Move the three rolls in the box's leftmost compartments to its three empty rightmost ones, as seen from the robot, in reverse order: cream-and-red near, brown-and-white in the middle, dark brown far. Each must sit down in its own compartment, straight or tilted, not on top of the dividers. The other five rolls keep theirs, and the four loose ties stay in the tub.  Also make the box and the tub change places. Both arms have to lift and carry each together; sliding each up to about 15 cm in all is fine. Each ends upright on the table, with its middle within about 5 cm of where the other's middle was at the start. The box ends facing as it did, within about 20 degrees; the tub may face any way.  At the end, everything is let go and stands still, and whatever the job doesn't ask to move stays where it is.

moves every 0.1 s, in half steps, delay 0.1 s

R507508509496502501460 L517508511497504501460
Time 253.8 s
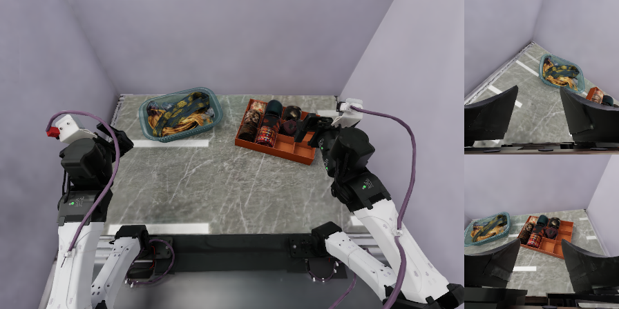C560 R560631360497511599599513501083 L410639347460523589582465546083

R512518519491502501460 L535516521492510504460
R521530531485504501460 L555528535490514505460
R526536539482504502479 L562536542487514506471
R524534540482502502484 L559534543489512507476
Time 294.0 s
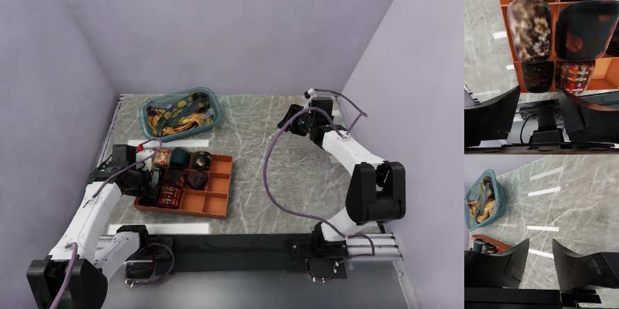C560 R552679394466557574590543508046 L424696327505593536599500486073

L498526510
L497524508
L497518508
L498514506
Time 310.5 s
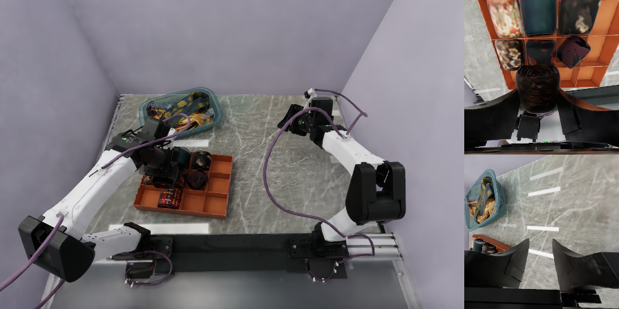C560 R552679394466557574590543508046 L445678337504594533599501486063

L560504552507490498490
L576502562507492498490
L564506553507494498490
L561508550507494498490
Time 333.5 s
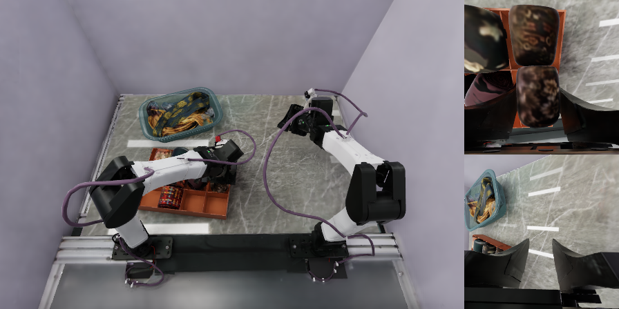C560 R552679394466557575590543508046 L490702344506591541600498490069

L490506486488502510500
L492484487488502509500
L495454490491502507500
L497436490492502505500
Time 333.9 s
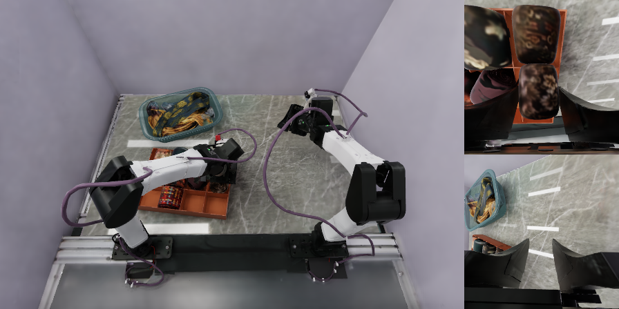C560 R552679394466557575590543508046 L490699343504592539600500490072

L467430498492502505500
L436428507492502505500
L410454512492502505500
L398478523492502505500
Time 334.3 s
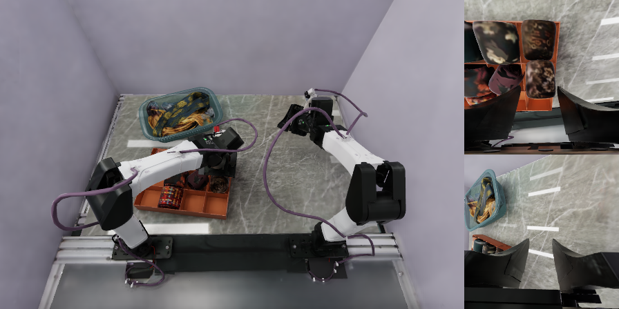C560 R552679394466557575590543508046 L487688345504592539600500491072

L403502526492504505500
L432520511489508507500
L433528508489510507500
L434526512490512503500
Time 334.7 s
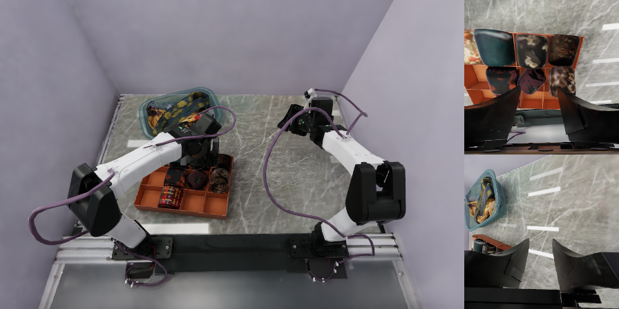C560 R552679394466557575590543508046 L473683351502592539600501494072

L418524519493510502500
L437516522496508499500
L444514526498510499500
L445516527497512497500
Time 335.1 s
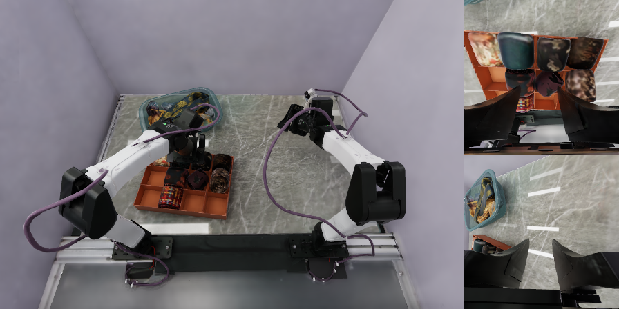C560 R552679394466557575590543508046 L461684354499593537600503495072

L431520532497512497500
L442520526497508497500
L444518526499510497500
L447516528499512497500
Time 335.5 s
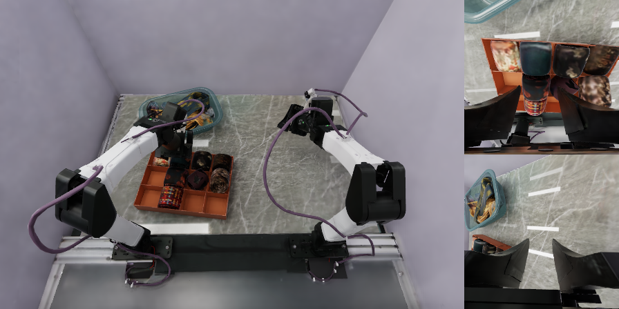C560 R552679394466557575590543508046 L450685358499593536600503495072

L435516534499512496500
L445516529499508497500
L451518529499510496500
L462520529499512496500
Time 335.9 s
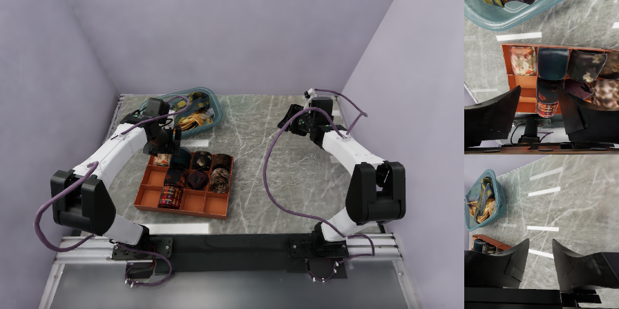C560 R552679394466557575590543508046 L439685362499593536600503495072

L463520531499512496500
L461522532499508496500
L471522532498510495500
L483522530498510495500
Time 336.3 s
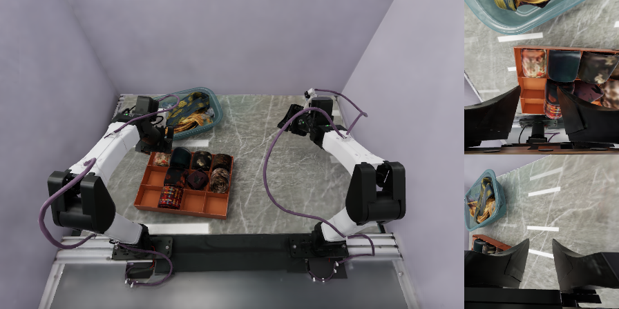C560 R552679394466557575590543508046 L432685364499593536600503494072

L490522528499508496500
L494526523499508496500
L494530523500506494500
L492534523500506494500
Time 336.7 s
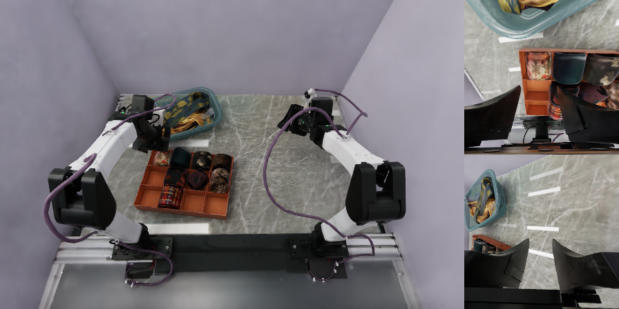C560 R552679394466557575590543508046 L430685365500593536600503492072

L492538521498504495500
L494538517498506495500
L500538513496506494500
L501534509496506494500
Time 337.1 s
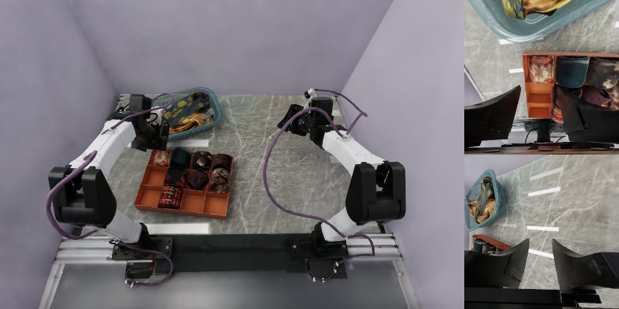C560 R552679394466557575590543508046 L428686367500593538600503492072

L504534506495504496500
L504534506495504496500
L504534506493504495500
L504534506493504495500
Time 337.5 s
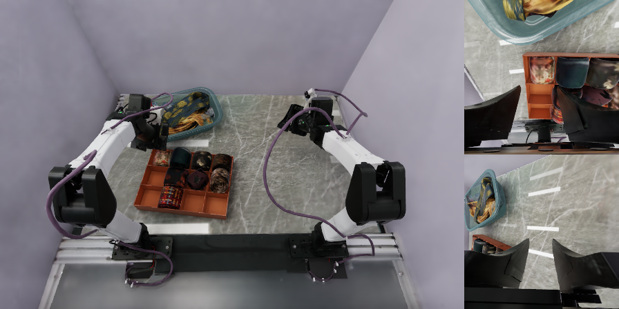C560 R552679394466557575590543508046 L428686368501592538600503491072

L503532503493504495500
L503520499
L500506500
hold
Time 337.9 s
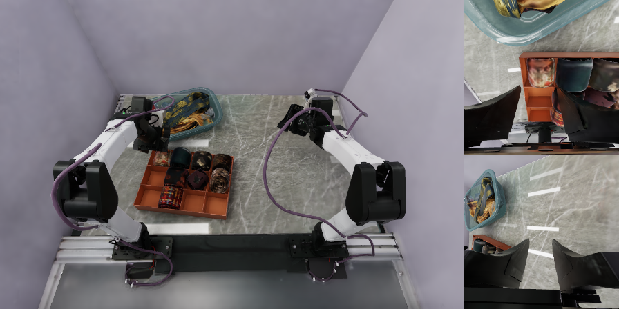C560 R552679394466557575590543508046 L428691368503594535599501490072

hold
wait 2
L500514500
L499528502
L499536502
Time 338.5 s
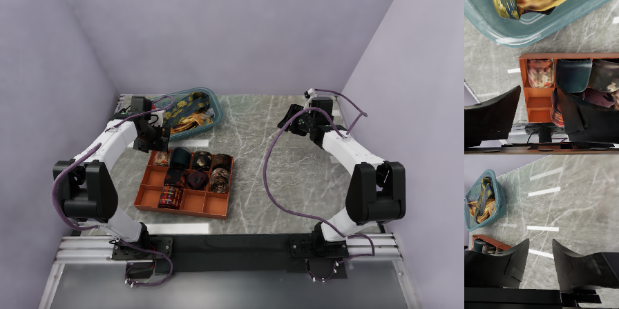C560 R552679394466557575590543508046 L428691368504593536599500489072

L499536504
L500532506
L499526508
L498524506
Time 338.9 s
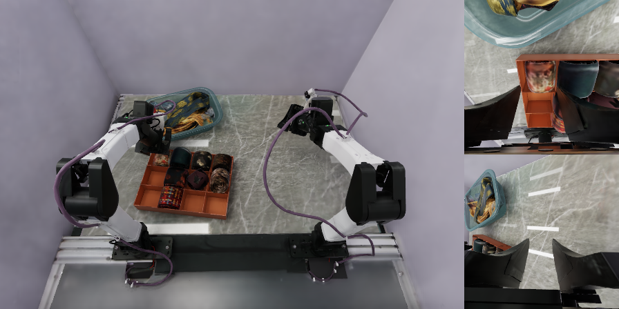C560 R552679394466557575590543508046 L428696368504594535599500489072

L500522506
L500524506
L500524506
L500520506
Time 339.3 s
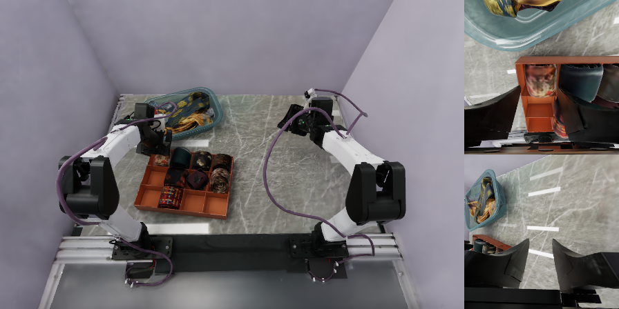C560 R552679394466557575590543508046 L428699369504593536599500489072

L499514504
L499508502
L500506500
L499506497
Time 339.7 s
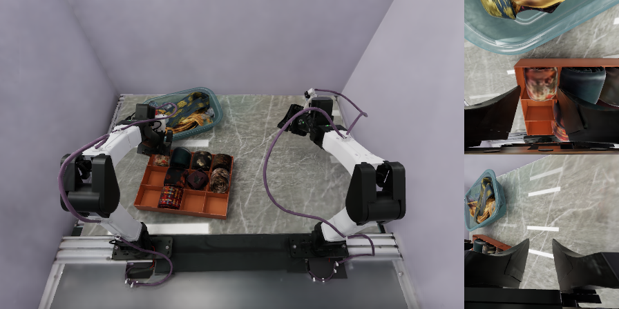C560 R552679394466557575590543508046 L428700370504593536599500489072

L499506497
L499506497
L499504497
hold
hold
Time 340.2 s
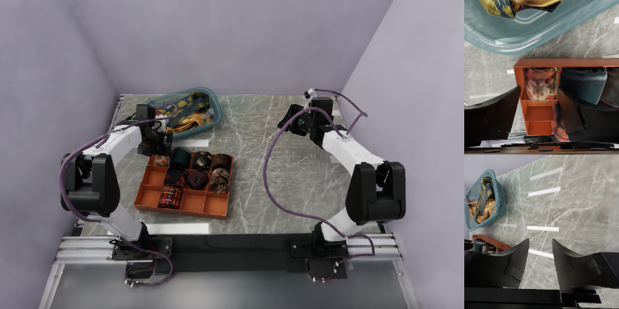C560 R552679394466557575590543508046 L428701370504593536599500489072

hold
hold
L500500500502500501479
L500500500500500500479
L500500500502500501484
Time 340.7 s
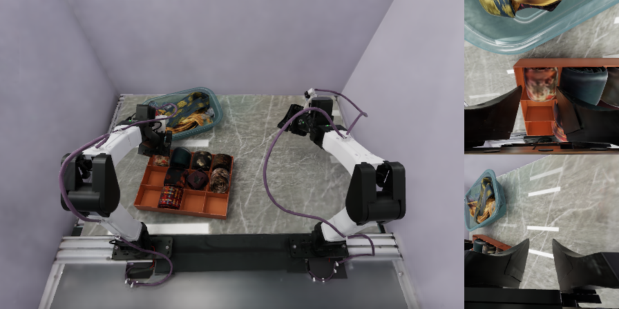C560 R552679394466557575590543508046 L428701370504593535599500489060

hold
hold
hold
L497506497500498500513
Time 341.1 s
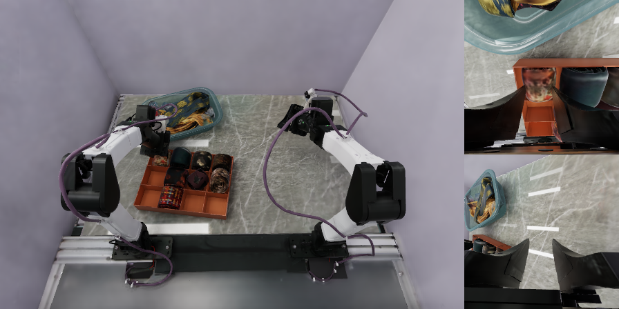C560 R552679394466557575590543508046 L428701370504593536599500489051

L496512494500498500513
L496522494500498500510
L496524499
L497518501
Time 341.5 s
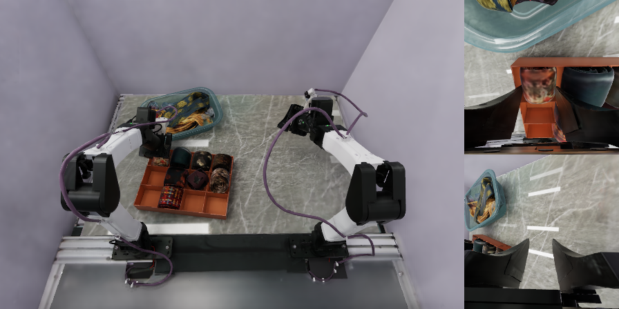C560 R552679394466557575590543508046 L428704369504594535599500490064

L497520501
L497522501
L497526501
L497524501
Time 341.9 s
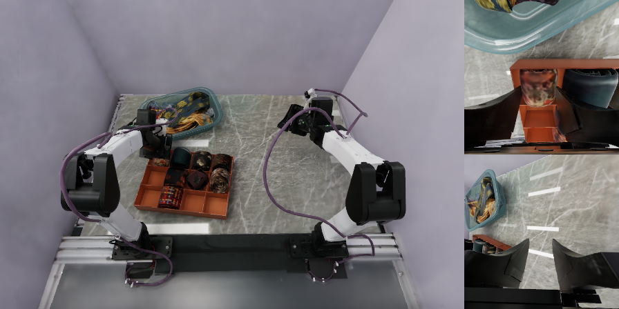C560 R552679394466557575590543508046 L428705369504593537599500490064

L498528499
L498530499
L498528499
L496524499
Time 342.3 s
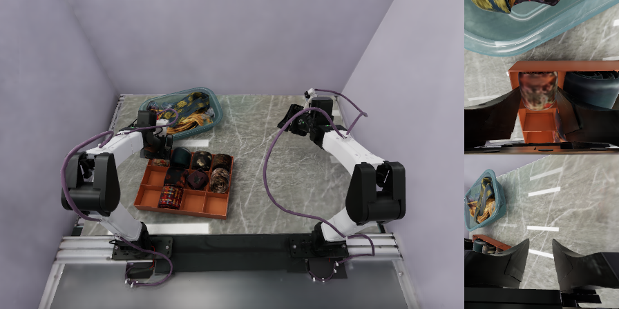C560 R552679394466557575590543508046 L428707369504593538599500490065

L497522497
L497520497
L497516497496498501476
L497514497496498501476
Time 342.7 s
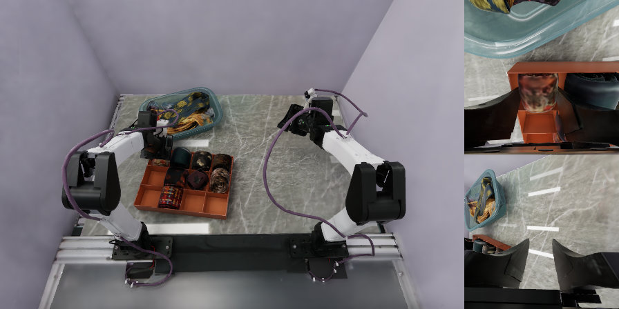C560 R552679394466557575590543508046 L428708370504593538599500490063

L498512495496498501480
L498512495496498501481
L498510495496498501481
L498510495
L498512495
L498510495
L498510495
L498510495
L499490497
L499470497
L498442499
L499416502
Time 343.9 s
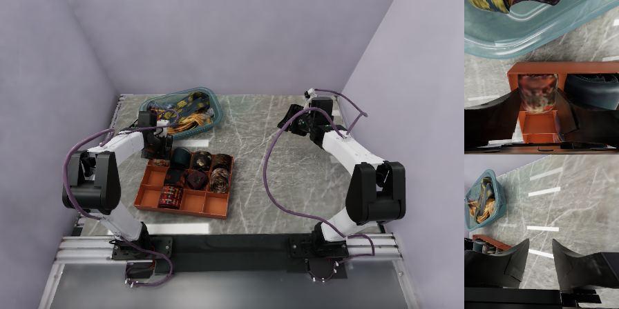C560 R552679394466557575590543508046 L428707369504593537599500490061

L499380502
L501356496
L516344480
L529338466506500500490
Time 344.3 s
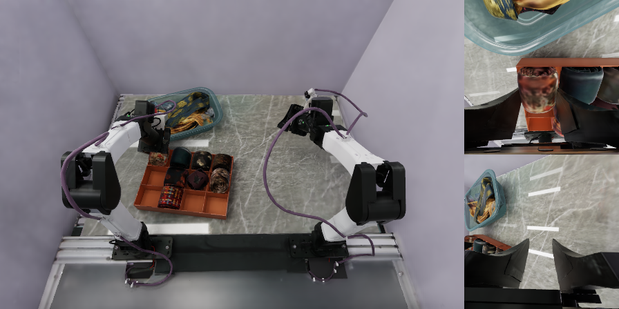C560 R552679394466557575590543508046 L428696371504594533599500490061

L552374444506500500490
L571416428
L579452416
L556472435
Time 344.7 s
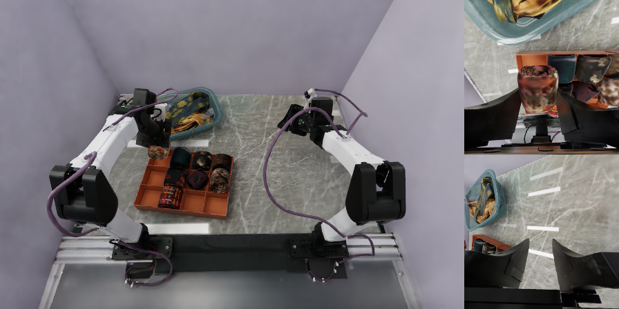C560 R552679394466557575590543508046 L435681366504593536599501488061

L549480437500492500490
L552478440503490499490
L563478431504492499490
L554472445507494498490
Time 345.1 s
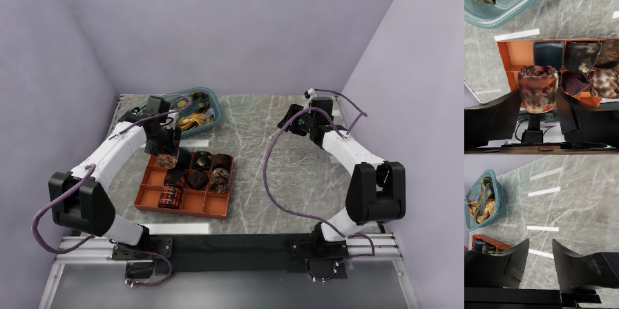C560 R552679394466557575590543508046 L444682358503594533599501488061

L551474446507492498490
L552478444505490498490
L560482435504490499490
L550480446505494498490
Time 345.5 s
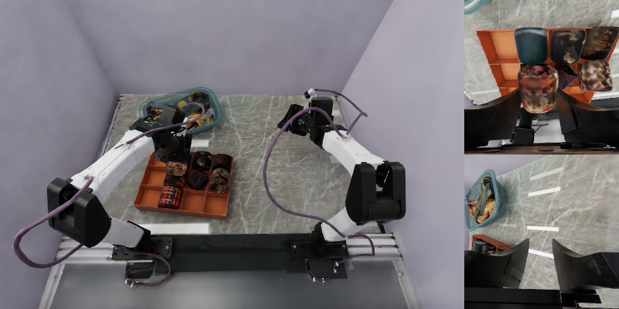C560 R552679394466557575590543508046 L453682350503594534599502487061

L545478446505490498490
L545478446505488498490
L555480437505490498490
L546480444505492498490
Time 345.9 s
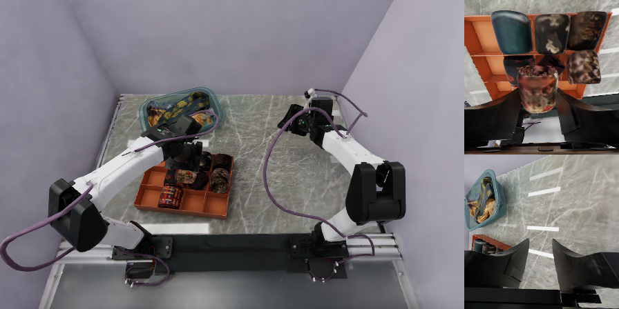C560 R552679394466557575590543508046 L463682343503594534599502487061

L541480445505490498490
L543480445505488498490
L552482440506490500490
L544482450504492499490
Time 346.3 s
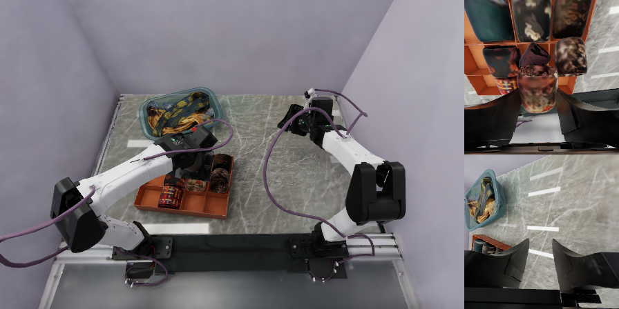C560 R552679394466557575590543508046 L472683335503594534599502487061

L537482458504490499490
L531482469504488499490
L534478472507490498490
L536476471505492498490
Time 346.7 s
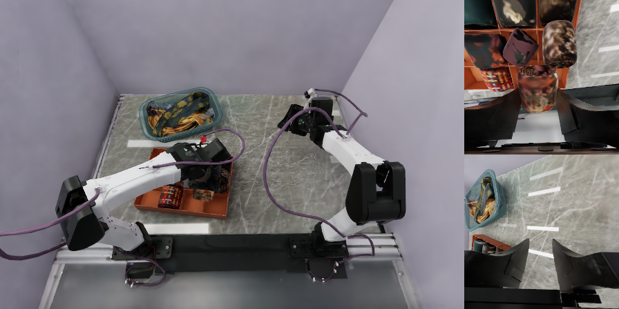C560 R552679394466557575590543508046 L478684328502594534599502488061

L529476479505492498490
L521476484505492498490
L515476488507494498490
L513474488507494498490
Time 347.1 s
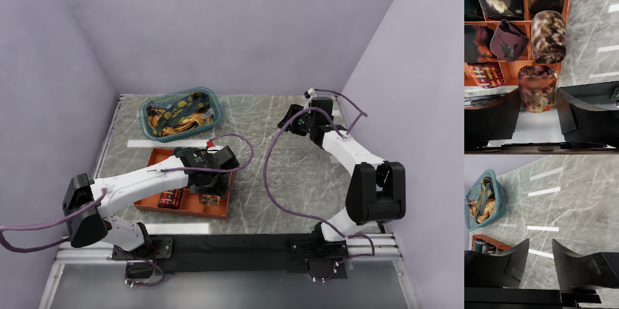C560 R552679394466557575590543508046 L483684324502594534599502489061

L515474488507496498490
L515474488504496499490
L515476488504496499490
L509476493504496499490
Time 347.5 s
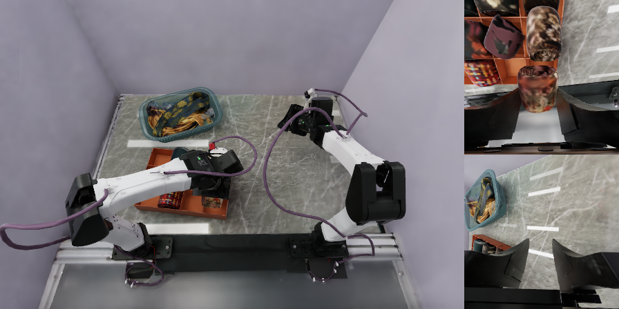C560 R552679394466557575590543508046 L485684322502594534599502489061

L504476495506496500490
L499474497506498500490
L499474497506498500490
L499474497
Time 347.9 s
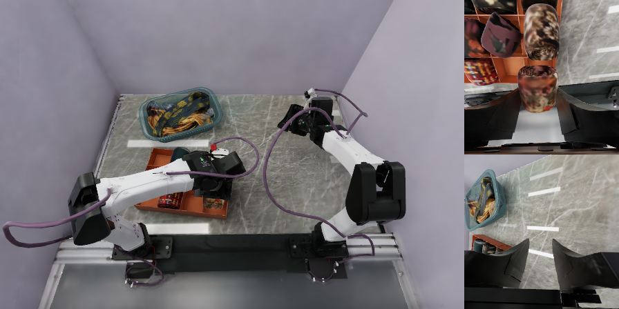C560 R552679394466557575590543508046 L486684322501594534599502490061

L501474498
L500476500
L497484501
L494492500
